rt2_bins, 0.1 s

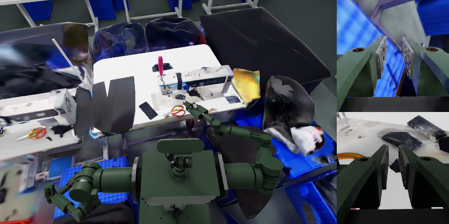R 651 -116 30, 78 50 -37, 54 -84 0, 13. L 238 647 -246, 73 -37 -58, 43 -42 80, 20. Camera -188 42 1182, 55 -1 -83, -3 -100 -1

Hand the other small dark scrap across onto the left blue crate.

0 127 127 129 129 129 146 177 128 128 128 128 128 128 190
